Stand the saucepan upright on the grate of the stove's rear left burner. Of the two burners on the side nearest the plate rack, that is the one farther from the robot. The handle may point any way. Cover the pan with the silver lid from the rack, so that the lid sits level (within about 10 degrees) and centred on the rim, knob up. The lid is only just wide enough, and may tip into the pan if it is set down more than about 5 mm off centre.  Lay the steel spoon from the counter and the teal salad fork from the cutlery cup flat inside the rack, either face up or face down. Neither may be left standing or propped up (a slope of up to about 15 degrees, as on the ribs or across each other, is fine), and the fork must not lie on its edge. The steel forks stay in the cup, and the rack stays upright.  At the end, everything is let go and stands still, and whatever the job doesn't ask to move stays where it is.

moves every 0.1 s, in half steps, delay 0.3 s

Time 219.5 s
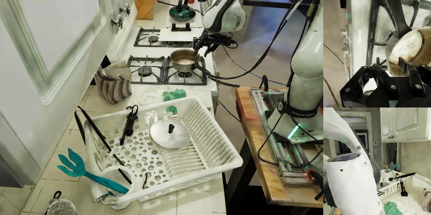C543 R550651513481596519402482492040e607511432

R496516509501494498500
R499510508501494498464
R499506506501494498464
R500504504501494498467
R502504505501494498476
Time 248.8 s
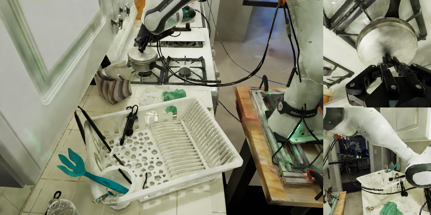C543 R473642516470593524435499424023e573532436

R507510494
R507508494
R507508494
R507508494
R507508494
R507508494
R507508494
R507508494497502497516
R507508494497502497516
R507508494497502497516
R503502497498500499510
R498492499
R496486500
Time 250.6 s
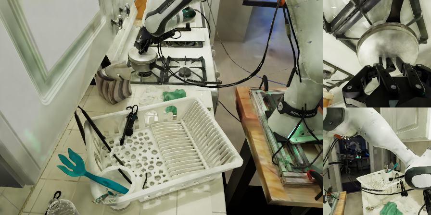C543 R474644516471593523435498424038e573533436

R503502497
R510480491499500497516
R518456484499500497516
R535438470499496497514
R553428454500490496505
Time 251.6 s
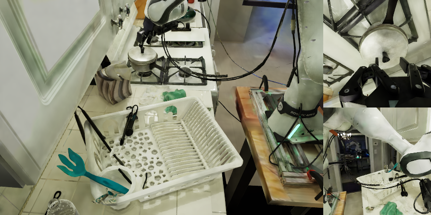C543 R479632510471594519439497421054e581524432

R588514425500472489500
R586512429500472489500
R585508433502472490500
R585506433502472490500
R583506432501470492500
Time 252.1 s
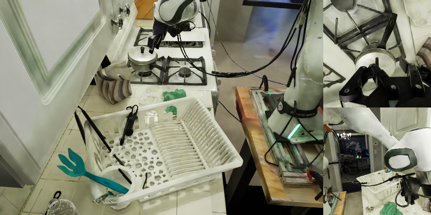C543 R492634495475596511453498412054e591516427

R583506432501470492500
R584506435501472492500
R584506435500472491500
R582506434500472491500
R582506434500472491500
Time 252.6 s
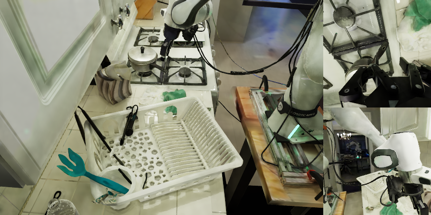C543 R505637482479598506470499405054e599510422

R580506433500472491500
R580506435501472492500
R580504435501472492500
R579504437501472492500
R579504437501472492500
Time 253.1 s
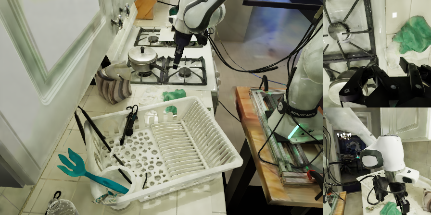C543 R518639468484599500488497401054e608507417

R577504436501472492500
R575506435501474492500
R571510433501474492500
R566514431502476495500
R559520428502478495500
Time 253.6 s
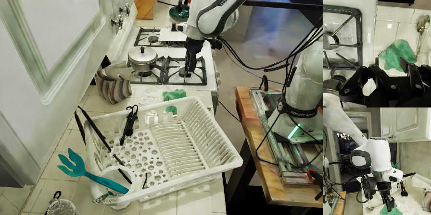C543 R531641456490599495505495400054e617504412

R553524425502480496500
R544530426503484497500
R535534430504488500500
R519524454505492502500
R510526458505496504500
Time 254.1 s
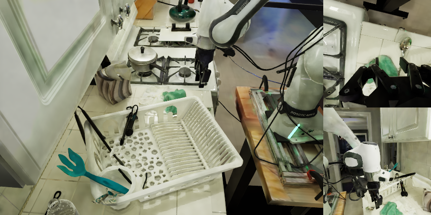C543 R543646441497600492518492402054e623504408

R503524464504500506500
R498524464504504506500
R496524465504504506500
R493522471504506506500
R492520474502506505500
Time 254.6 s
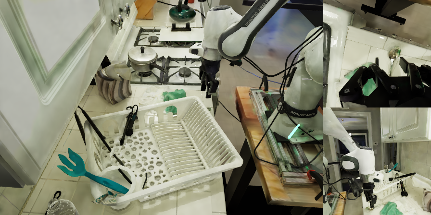C543 R548652432499600492524493403054e624503407

R489520480502506505500
R488518482503506503500
R488518482503506503500
R488518482503506503500
R488516484502506505500
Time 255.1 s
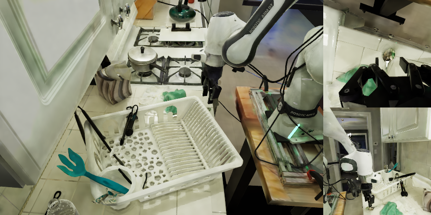C543 R549654428498600493524493403054e623504407

R487514490502506505500
R487510494502506505500
R486508496503506503500
R486506498503506503500
R486506498503506503500
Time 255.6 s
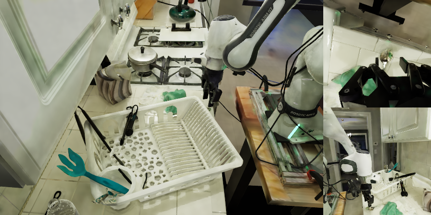C543 R549656426498600493524493403054e621504407

R488506497503506503500
R494504499
R497502501
hold
hold
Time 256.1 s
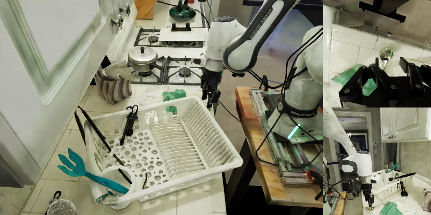C543 R547657425496600494522495403054e620504407

hold
hold
R500520500
R499542497
R500560496498502499500
R501572494
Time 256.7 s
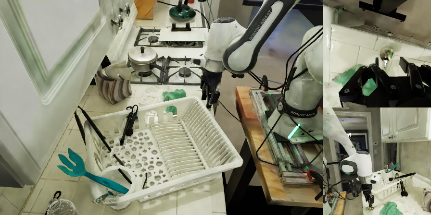C543 R547657425496600494521495402054e617504408

R499566497
R496554500
R490536502
R488520501
R489510500
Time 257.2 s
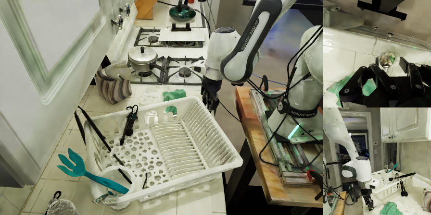C543 R548667424496600494518495402054e608506410

R490506498
R490504498
R491504496
R491504496500496500460
R493504497500498500460
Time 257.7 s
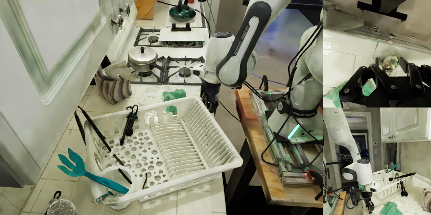C543 R548669425496600494518495402054e602508411

R495502498500498500460
R496502498500498500460
R497502497500498500462
R497502497500498500462
R499502497500498500462
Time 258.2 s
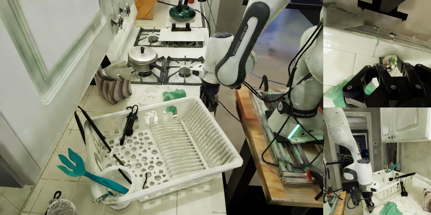C543 R547669425496600494519495402038e602508411

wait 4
R503484503
R504466506
R505444509
R509422510
R511404514
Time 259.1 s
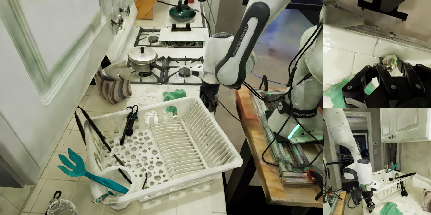C543 R547669424496600495521496402038e604507411

R517394516499506502490
R520388518501506503490
R525388518502506501490
R529386519504506502490
R529384519504506502490
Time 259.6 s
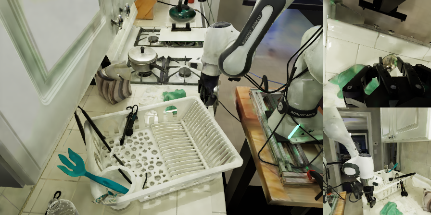C543 R544657426496600493522494403038e617505408

R529394519504506502490
R528406517504506502490
R524434515504506500490
R523458512505506498490
R521478512503506497490
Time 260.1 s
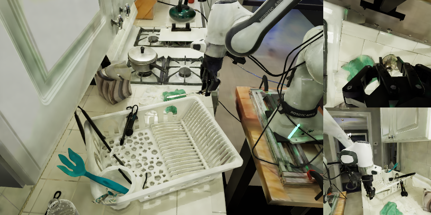C543 R545640427494600493523495403038e636504402

R521488512503506497490
R521490512503506497490
R521492512502506496490
R518490508502506496490
R513492506
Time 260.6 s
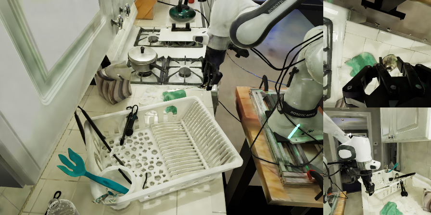C543 R546636428493600494522496403038e643505400

R508494501
R504498500
hold
hold
hold
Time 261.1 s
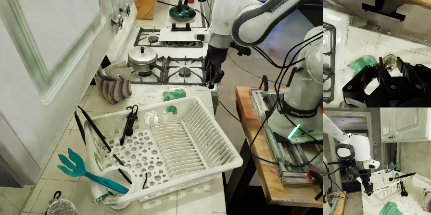C543 R548635429495600495519497402038e645506399

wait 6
R487498479500512500490
R477492459500524500490
R464488434500536500490
R454484416500544500490
R450484405500548500490
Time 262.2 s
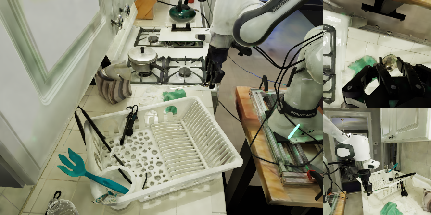C543 R548635428495600496515497401038e646506398

R449486403498550499490
R450490401496550498490
R450494401495550498490
R451498399495548498490
R451502399495548498490
